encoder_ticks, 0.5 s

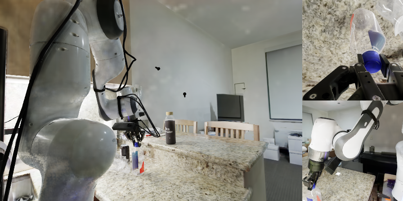R joints 13 0 23 -138 -15 158 30, 466 329 341, 32 11 -94, -33 94 0, 30. Camera -87 -350 569, 71 70 3, 70 -71 -4
2197,2053,2305,472,1880,3849,2390,30

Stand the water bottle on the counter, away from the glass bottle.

2197,1997,2305,481,1956,3786,2322,0
